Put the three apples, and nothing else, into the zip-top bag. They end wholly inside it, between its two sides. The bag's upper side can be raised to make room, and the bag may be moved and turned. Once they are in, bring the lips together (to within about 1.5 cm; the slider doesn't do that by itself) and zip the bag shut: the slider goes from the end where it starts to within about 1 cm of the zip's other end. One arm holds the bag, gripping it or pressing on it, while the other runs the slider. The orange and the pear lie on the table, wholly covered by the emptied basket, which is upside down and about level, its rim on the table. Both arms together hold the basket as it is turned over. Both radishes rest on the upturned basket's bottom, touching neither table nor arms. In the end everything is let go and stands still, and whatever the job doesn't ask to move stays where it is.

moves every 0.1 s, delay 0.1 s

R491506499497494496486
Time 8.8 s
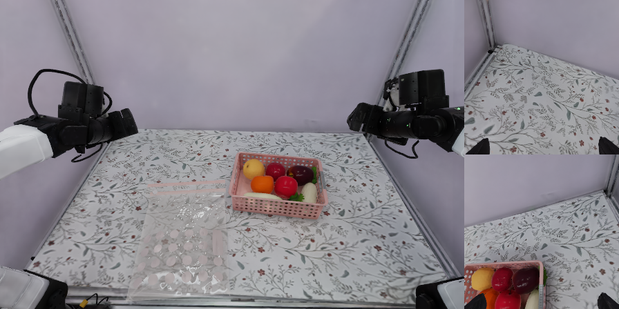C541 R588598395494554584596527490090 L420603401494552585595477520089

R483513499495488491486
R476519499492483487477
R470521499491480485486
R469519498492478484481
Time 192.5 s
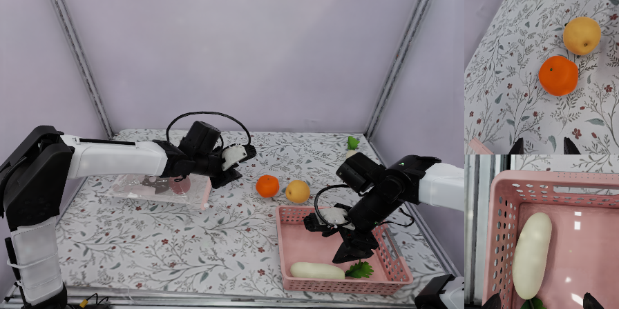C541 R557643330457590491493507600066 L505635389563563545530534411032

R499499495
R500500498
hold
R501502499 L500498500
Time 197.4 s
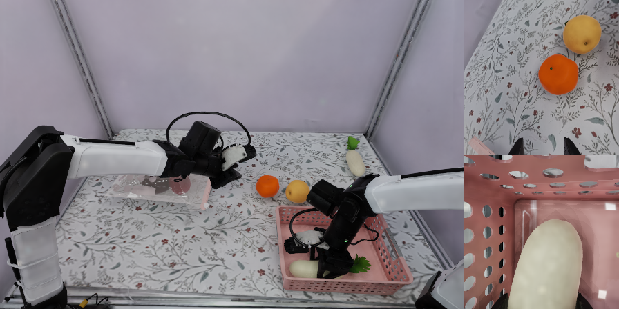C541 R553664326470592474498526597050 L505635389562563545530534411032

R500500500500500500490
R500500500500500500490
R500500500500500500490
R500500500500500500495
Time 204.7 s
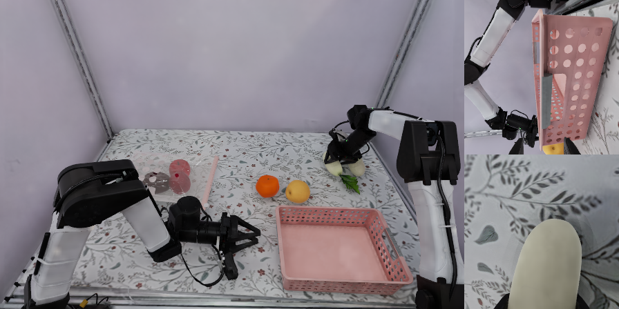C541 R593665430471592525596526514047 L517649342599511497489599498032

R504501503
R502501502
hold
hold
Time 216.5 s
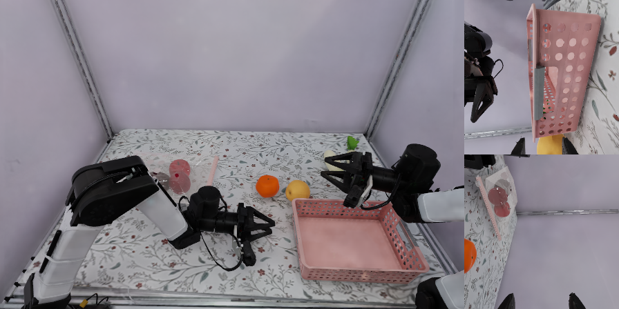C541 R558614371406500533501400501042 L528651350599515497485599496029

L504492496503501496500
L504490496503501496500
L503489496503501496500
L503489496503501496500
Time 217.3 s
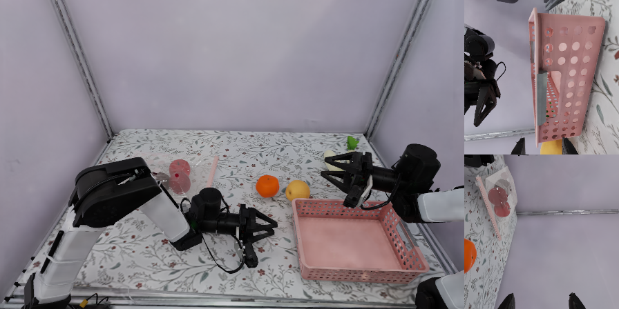C541 R558614371406500533501400501042 L529649349599512497488599498029

hold
hold
hold
hold
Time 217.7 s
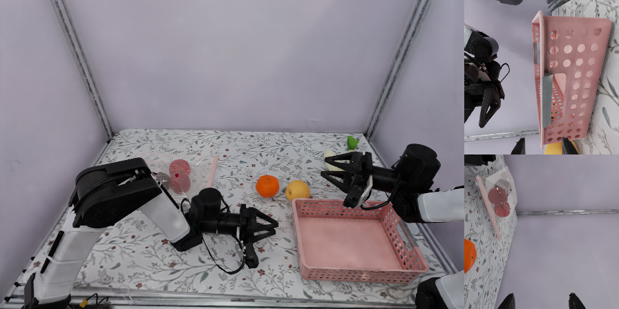C541 R558614371406500533501400501042 L529649349599511497489599499029

L510502500
L520502500
L529503500
L531509498498500503500
L526515497497500505500
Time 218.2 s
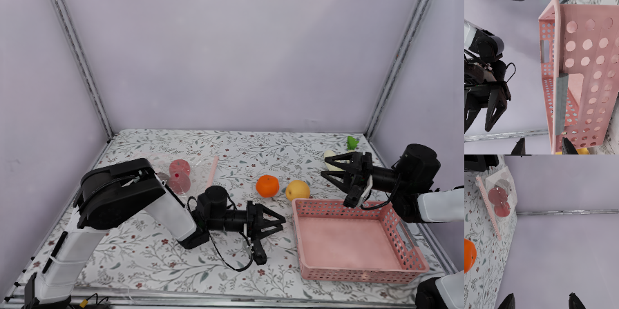C541 R558614371406500533501400501042 L537645350600507497493600502029

L521517499496499506500
L517517500496499506500
L516516502496499505500
L510515502496499505500
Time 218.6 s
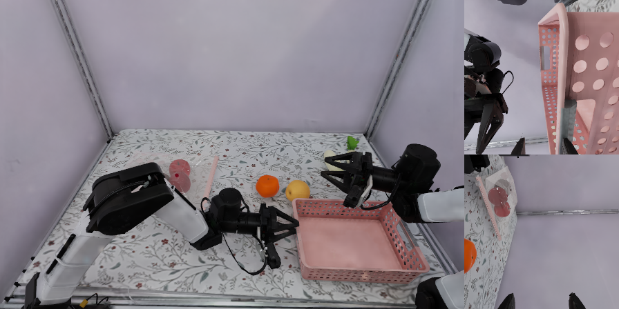C541 R558614371406500533501400501042 L544647349600508496492600502029

L506514500496499504500
L501513500497499505470
L500512499497500504470
L500511499497500504484
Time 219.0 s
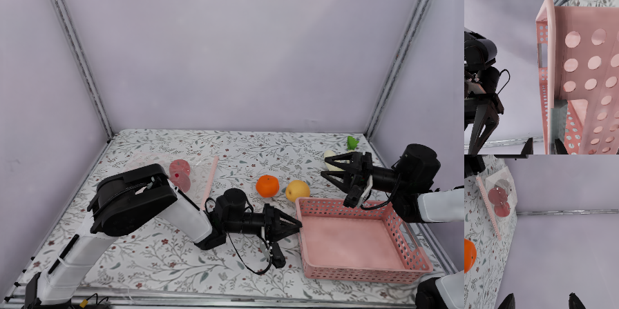C541 R558614371406500533501400501042 L545648349600509497491600501003

L500509499498500503500
L500509500498500503500
L500508500498500503500
L493498498498500500498
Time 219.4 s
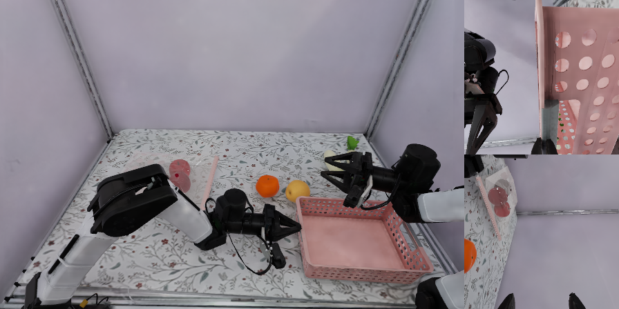C541 R558614371406500533501400501042 L545648349600509497491600500003

L486488497498500497498
L477479495498500495498
L468470494498500493498
L459465496499500493498
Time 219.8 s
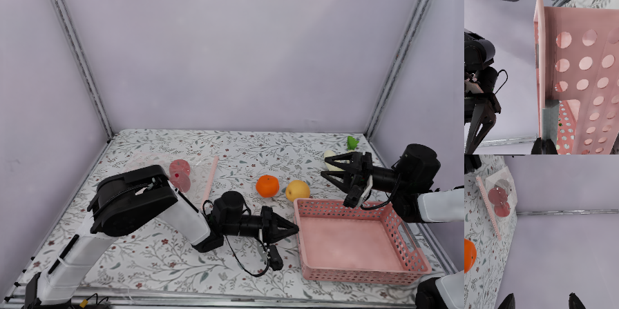C541 R558614371406500533501400501042 L540649347600509497491600498003

L453463499500501493498
L451463500501501492498
L450462500502501492498
L451461498503502491498
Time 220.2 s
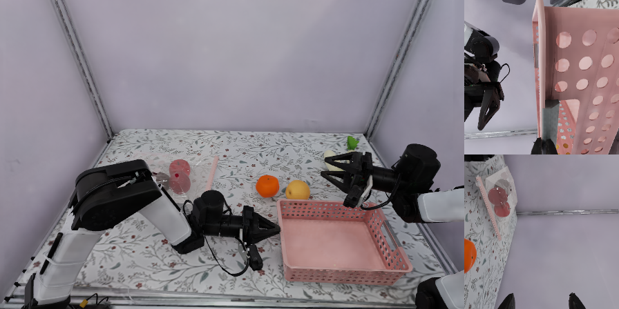C541 R558614371406500533501400501042 L528648347599511498489599494003

L451460496504502490498
L451459497505503490498
L451457497506503489498
L453456497507503489498
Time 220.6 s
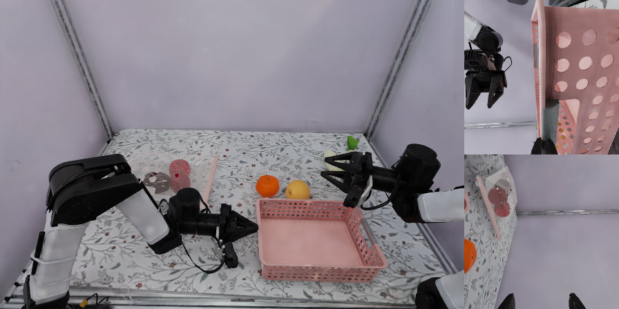C541 R558614371406500533501400501042 L511646348599513499487599490003

L453453498508504488498
L453451498509505488498
L455450498510505487498
L455449498511505487498
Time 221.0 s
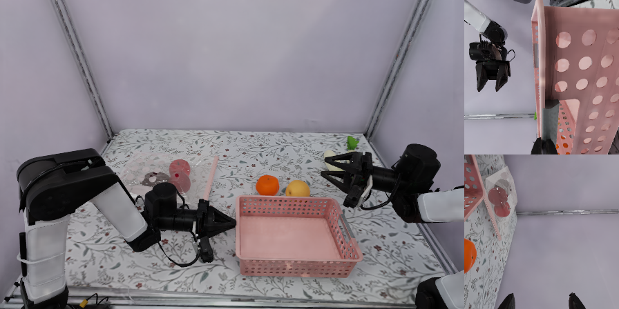C541 R558614371406500533501400501042 L499642350599512500488599488003

L455451497511506488498
L458454496510507489498
L460453500510507490498
L462454503509507492498
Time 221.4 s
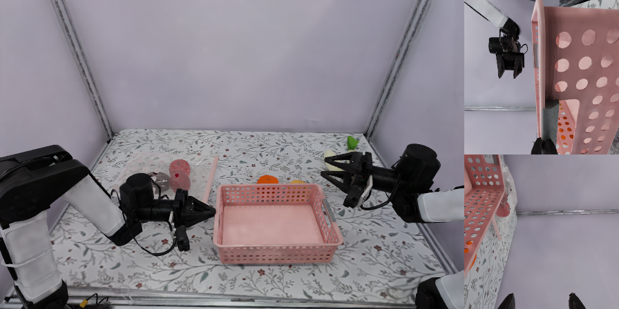C541 R558614371406500533501400501042 L487634354600506501494599490003

L468460501508507493498
L470459509507506495498
L473457516506506496498
L478457524506506496498
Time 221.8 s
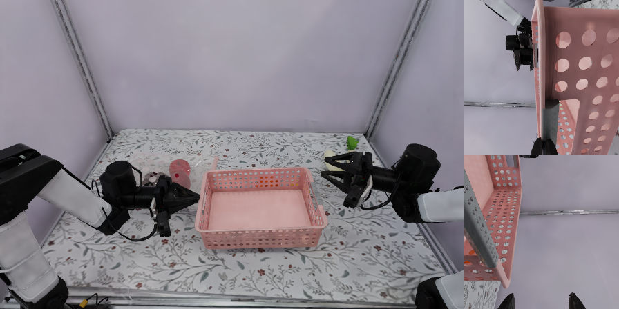C541 R558614371406500533501400501042 L478627359600503499497600491003

L483458526507505496498
L489467520506505497498
L493479508503505498498
L496487508502504499498
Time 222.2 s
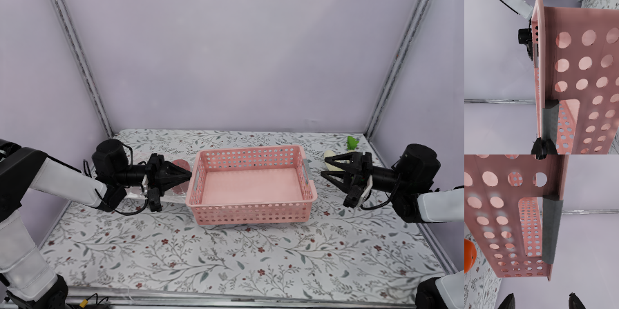C541 R558614371406500533501400501042 L474617368600500497500600496003

L497492510502503499498
L498491513503502499498
L498490513504501499498
L497489511504500499498
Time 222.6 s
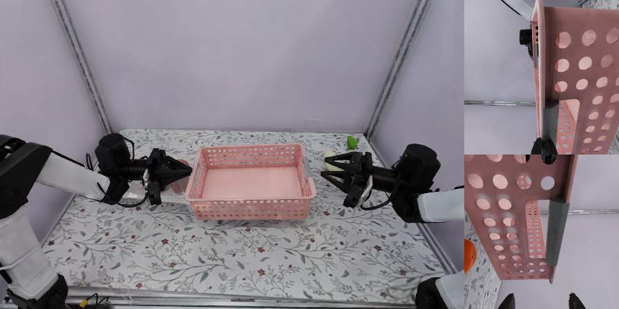C541 R558614371406500533501400501042 L475616371600500495500600494003

L497489509504501499498
L497491510504500499498
L497491510504500499498
L497491508504500499498
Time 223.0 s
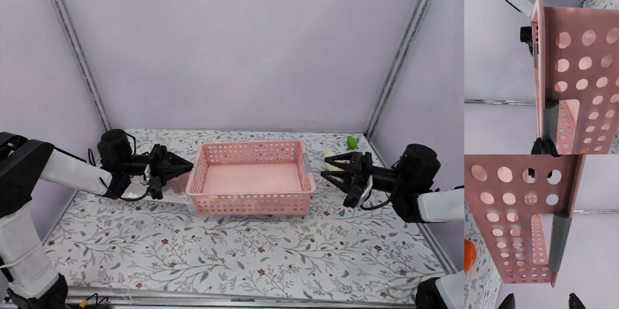C541 R558614371406500533501400501042 L475616374600500495499600493003

L497491505504500499498
L496491503505500499498
L496492501505501499498
L496491501505501498498
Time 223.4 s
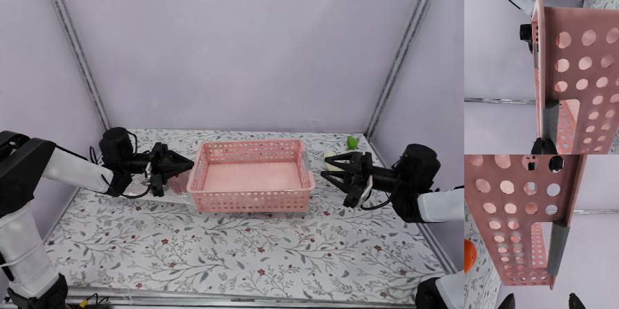C541 R558614371406500533501400501042 L475616375600501495499600492003

L496491501506500498498
L497491501506500498498
L498492500505500499498
L499493499504500499498
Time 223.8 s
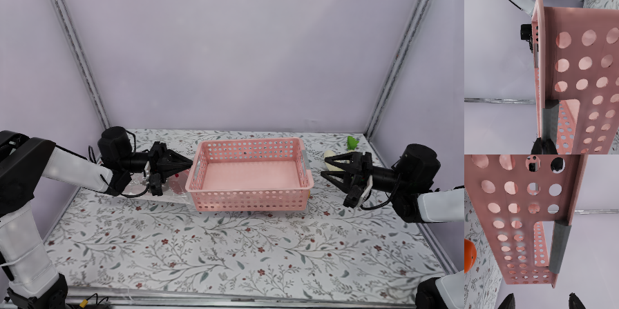C541 R558614371406500533501400501042 L474615376600500495500600494003

L500495499503500499498
L500496499
L500496499
L500497499
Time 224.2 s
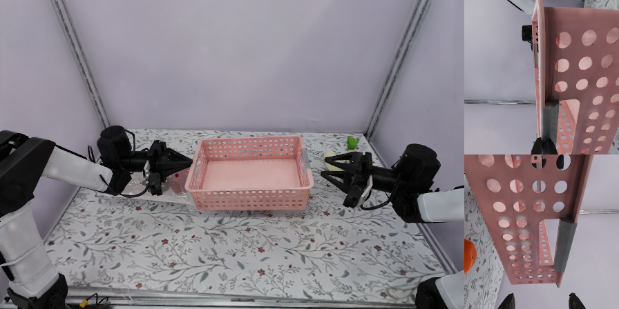C541 R558614371406500533501400501042 L474614375600499495501600496003

L500498499
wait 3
R493494500500493500500
R487488500500486500500
R481482500500480500500
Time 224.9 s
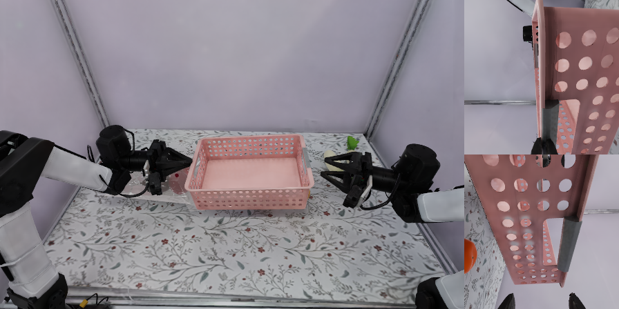C541 R556613371404500528501400502042 L474613375600499494501600497003

R478476499501477500500
R479480496500480500500 L500502500
R481486495499484500500 L500502500
R487493495498490500500 L500502500
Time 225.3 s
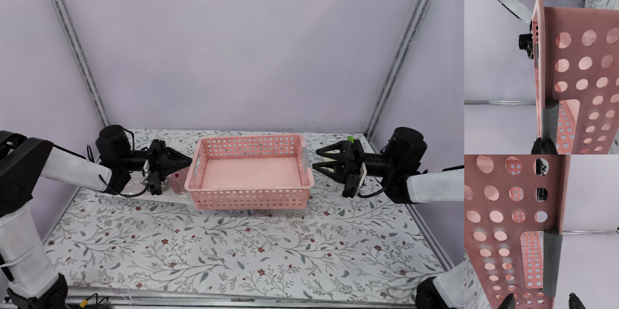C541 R550608372401500510500400500042 L474613375600499494501600497003

R489496497498494500500 L500502500
R490496500498497500500
R489494501
R489494502 L500502500
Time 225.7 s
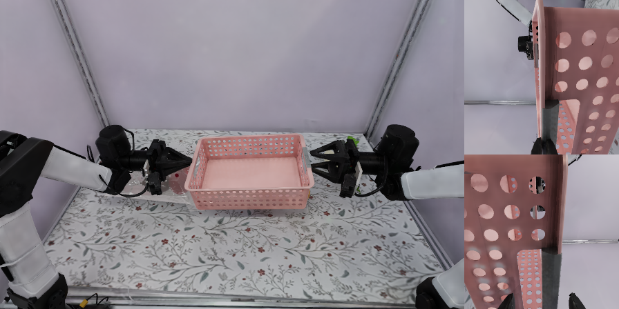C541 R547608370400500506500400501042 L474613375600499494501600497003

R490494504
R490495506 L500502500
R491495505 L501502499
R492495504 L501502499
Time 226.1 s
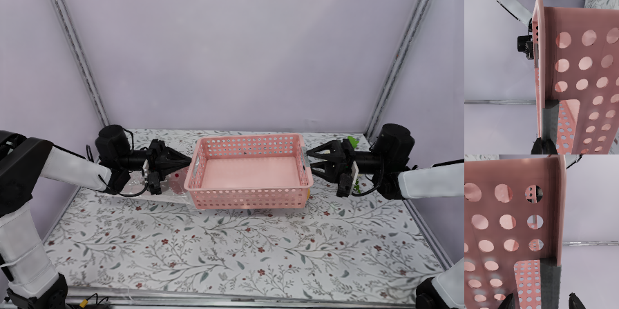C541 R545608371400500506500400502042 L473613376600499495501600497003

R494494502 L502502498
R494494502501499500460 L502502499
R494494502501499500460 L502502499
R495493502501499500475 L502502499
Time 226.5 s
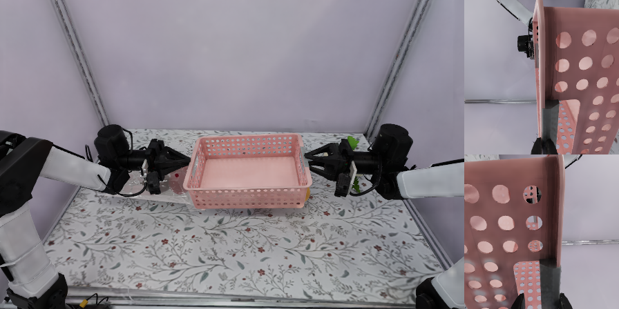C541 R545609371400500507500400503003 L473613376600499495501600497003

R495494501 L502502498
R496494500 L503502498
R496495500 L503502498
R496495500 L503502498
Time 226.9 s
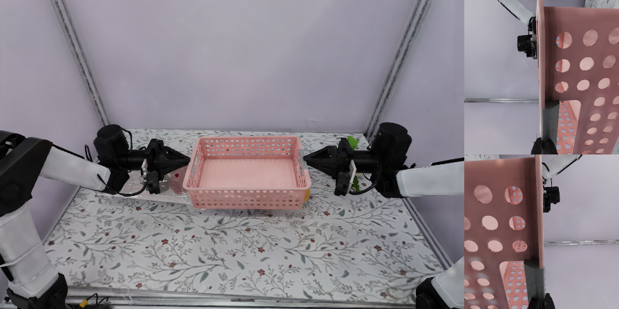C541 R545608371400501506500400503003 L473613376600499496501600497003

R496494500 L503502498
R496495500 L503502498
R496495500 L503502498
R496495500 L503502498
R496494500 L503502498
R496494500 L503502498
R496495500 L503502498
R496495500493500501498 L503502498492501501498
R496495500485500502498 L503502498484501501498
R496495500470500503498 L503502498469502502498
R496494499458500503498 L503502498457502503498
R496494499443499505498 L503502498442502504498
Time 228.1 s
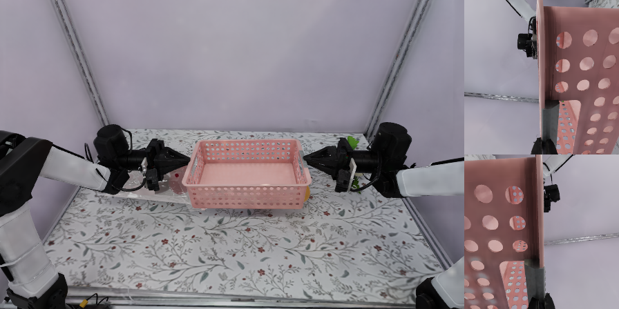C541 R545609372400501507501403522003 L473613376600499495500597477003

R496494499432499505498 L503502498431502504498
R496494498423499506498 L503502498423502505498
R496494497419499507498 L503502499418502505498
R496493497416498507498 L503502499416502506498
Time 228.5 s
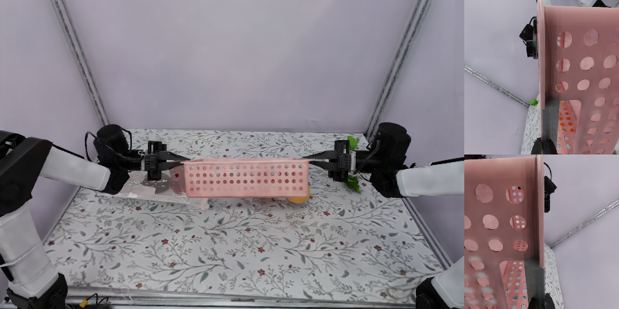C541 R545609373400501509507443582003 L473613376600499494496556417003

R496493496414498508498 L503502499414501506498
R496493495413498508498 L503503500413501506498
R496491495413498508498 L503503500412501506498
R496491495412498508498 L503504501411501507498
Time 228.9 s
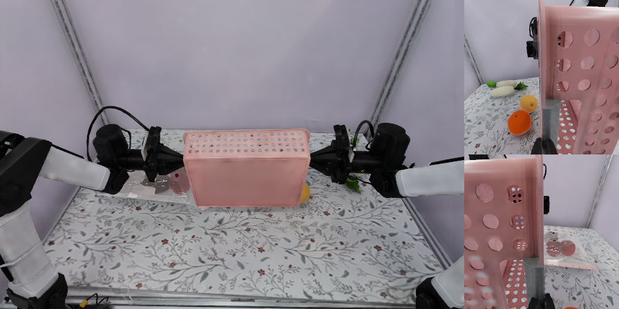C541 R545610373400502509510507599003 L473612376600498493493491401003

R496491494411498508498 L503505501411501507498
R496490494414498508498 L504505501413501507498
R496490494416498508498 L504505501416501507498
R496489494426498507498 L503505501426501506498
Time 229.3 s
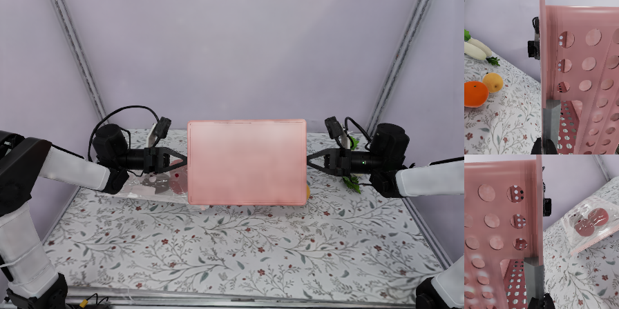C541 R545610373400502509507582557003 L473613376600498494495418443003

R496489495435498507498 L503505501435501505498
R496489495450498506498 L503504500450500504498
R496489495461497505498 L504504500461500503498
R496489495474497504498 L504504500473500502498
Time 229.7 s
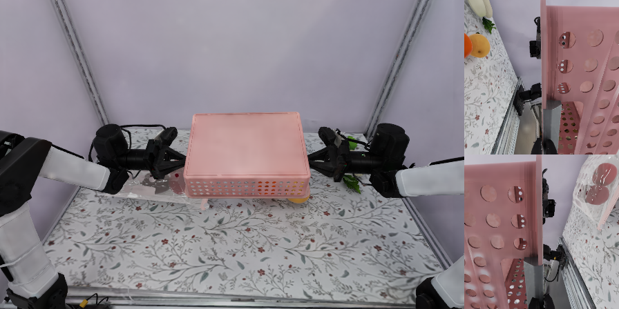C541 R545610373400502509503599511003 L473613376600498494497401490003

R496489494482497503498 L503504500481500502498
R496489494490497503498 L503504500489500501498
R496488494495497502498 L504504501495499501498
R496488495499497502498 L504504501498499501524
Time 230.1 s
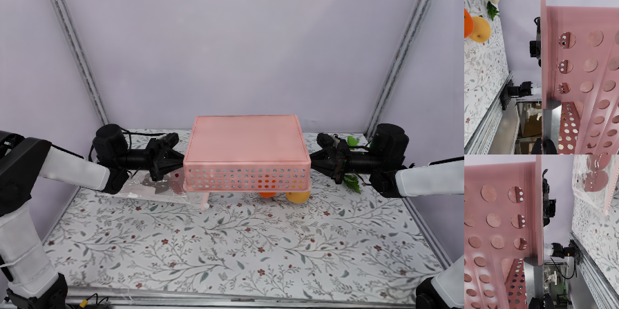C541 R545611373400503509502600498003 L473613376600498494498400503003

R496488494501497502498 L504504500500499501524
R496488495502497502498 L503504500500499501520
R499488496505498501498 L501503501
R499488496506498501498 L501502500
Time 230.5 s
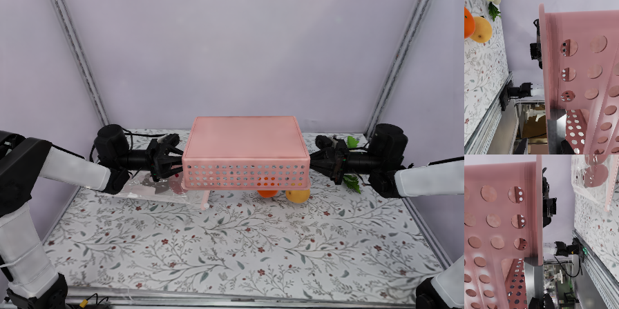C541 R544611372400503508502600492003 L473613377600498495498400502025

R499488496507498501498 L501502499
R499488496507498501498 L501501499
R509497499507502501498 L486502500499495502500
R520505502507506500498 L471502502499490504500
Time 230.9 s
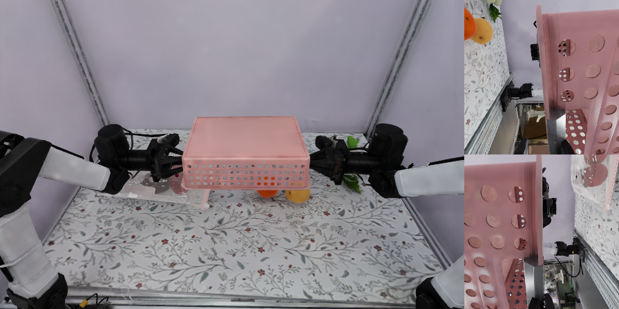C541 R544611372400503508502600493003 L473614377600499496499400502025

R521507502506507500498 L469503502499489504500
R529518505503511499498 L459502506500486504500
R536525509501515498498 L454506510499483505500
R532524509500514498498 L461510508497486505500
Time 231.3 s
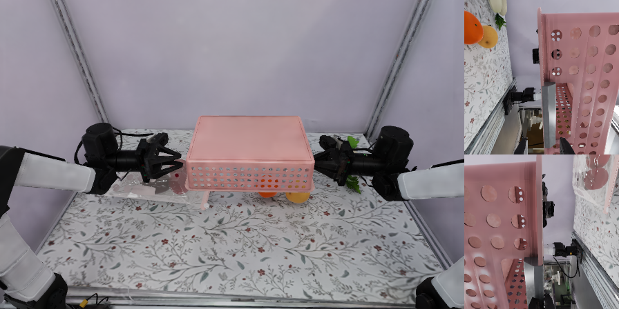C541 R548612372401502512501600497003 L465612376600503507502400501025

R535527510500515498498 L473508506498491503500
R537528511501516498498 L487507503499496502500
R543533512500518497498 L492509503498498501500
R546536514499520497498 L492508503
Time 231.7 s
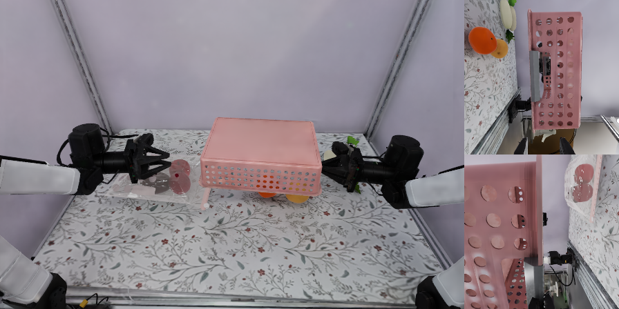C541 R557618374403503523502600498003 L460613377599506514505400502025

R534531511499516498498 L492506503
R530532510498514498498 L492505503
R527531508498513498498 L493504503
R528529507498512498498 L495502502
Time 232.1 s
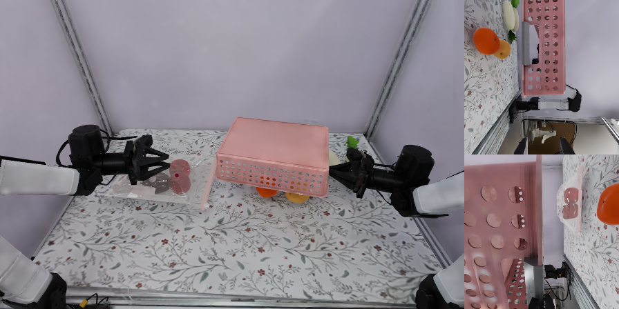C541 R566624377406504535504600497003 L458614377599506516506400503025

R525526506498511498498 L498501501
R518525504498509498498
R513525502498507497498
R512526501497506497498
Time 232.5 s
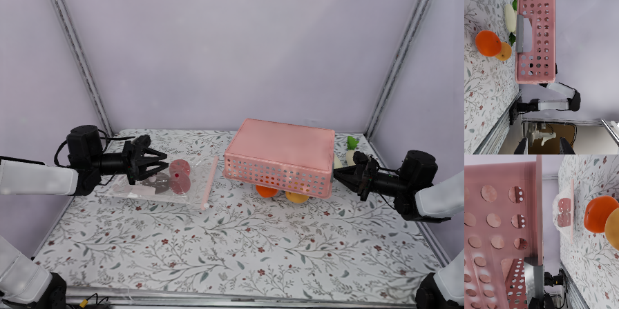C541 R569627379408505539505600498003 L458614378599506516506400503025

R512526501497506497498
R512527500495506498498
R512528500494506498498
R512528500493506498498
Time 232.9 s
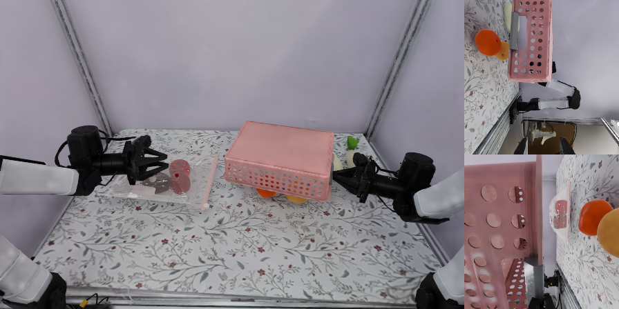C541 R569630379408507540507600500003 L458614377599506515505400503025

R511525499494506499498
R511523499494506499498
R511520498494506500498
R511517498495505499498
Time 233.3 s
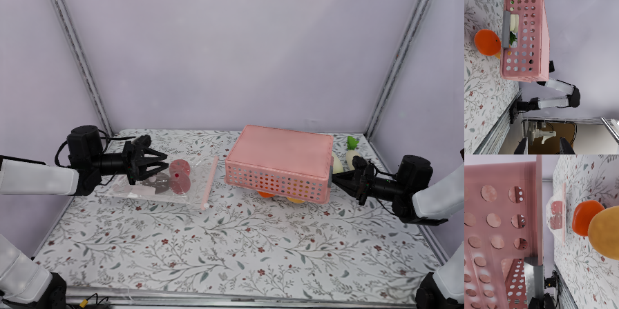C541 R569633379409508540508600498003 L458614377599506515505400503025

R510515498495505499498
R510515498495505499498
R508514498495504500498
R505510499496503500498
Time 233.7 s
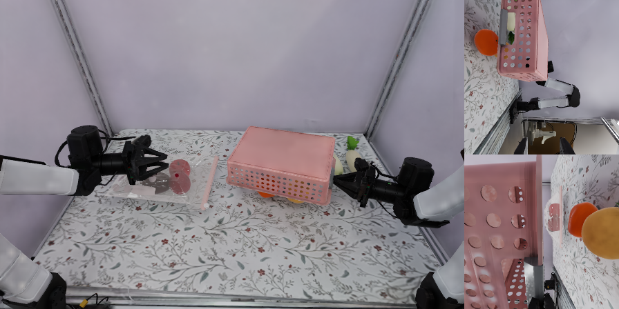C541 R571635379410509543508600496003 L458614377599506515505400503025

R502506499
hold
hold
hold
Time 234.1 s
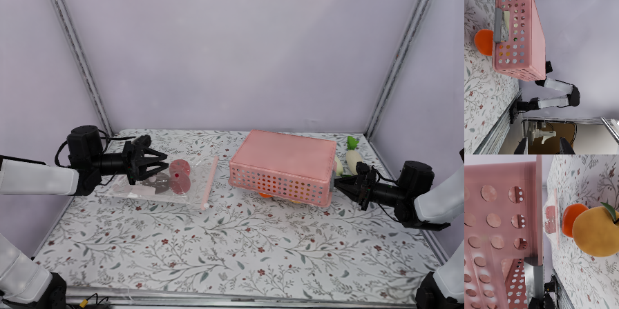C541 R572637379411510545508599494003 L458614377599506515505400503025

hold
R500511500499499499498
R500522500498499497498
R500533500497499496498
R499537500497500495498
R499533501499500494498
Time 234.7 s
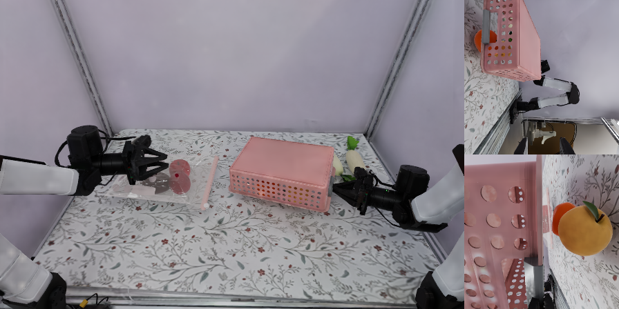C541 R572645378411514544511599490003 L458614377599506515505400503025

R499529501500500494498
R498525500501499494498
R498523501501498495498
R498522501499498493514
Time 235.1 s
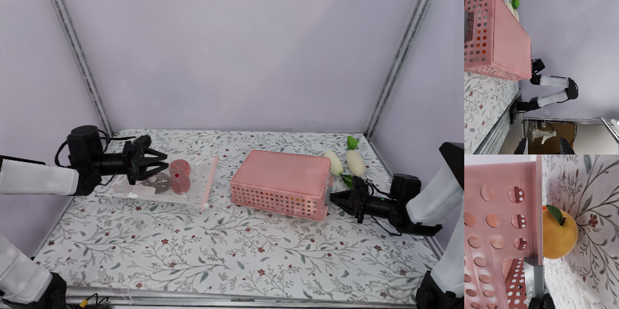C541 R573654378413521545517598489003 L458614377599506515505400503025

R498521502498498491506
R498523501493499488505
R498522501492499487500
R497519500492499487500
